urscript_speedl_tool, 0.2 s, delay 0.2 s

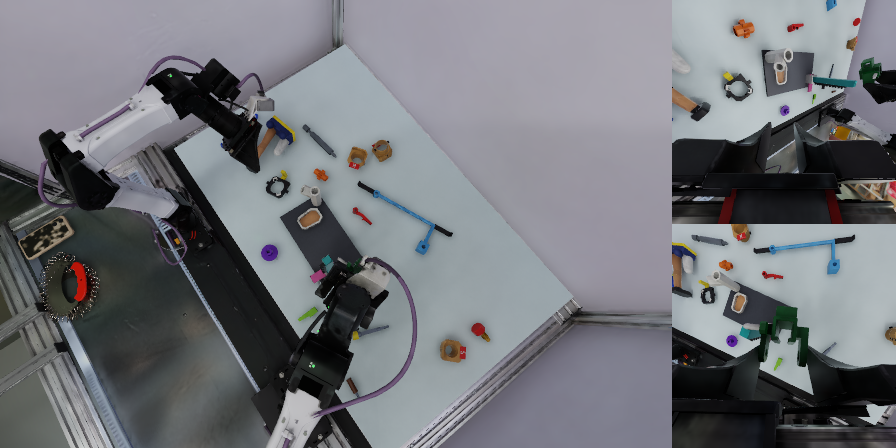R 27 732 55, 27 70 66, 85 15 -51, 68. L -206 744 361, 64 72 -27, 42 -62 -67, 35. Camera 955, 0 97 26, 100 0 0

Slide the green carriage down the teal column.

speedl(in_tool([0.055, -0.192, -0.054, -0.33, 0.73, 0.17]), a=5) # right
rq_move(172) # right
speedl(in_tool([0.000, 0.000, 0.000, 0.00, 0.00, 0.00]), a=5) # left
rq_move(150) # left
